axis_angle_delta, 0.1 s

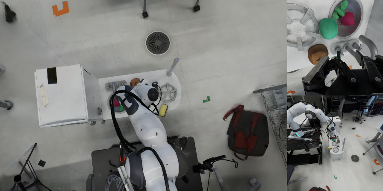R 668 88 140, 20 43 -88, -9 90 42, 42. Camera 496 -5 1439, 10 0 -99, -10 -99 -1

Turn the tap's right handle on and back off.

position: 1.7 0.4 -1.9; rotation: 0.78 0.28 -0.57 5.4; gripper: 4.0
